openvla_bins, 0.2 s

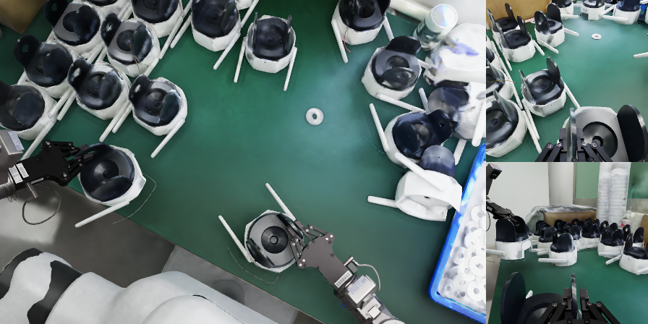R 100 127 804, -66 -73 15, 75 -65 14, 11. L -308 -17 807, 74 -34 58, 52 84 -17, 11. Camera 965, 0 -21 -98

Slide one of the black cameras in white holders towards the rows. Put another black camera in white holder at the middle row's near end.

121 123 130 128 123 109 0 108 124 131 127 122 102 0
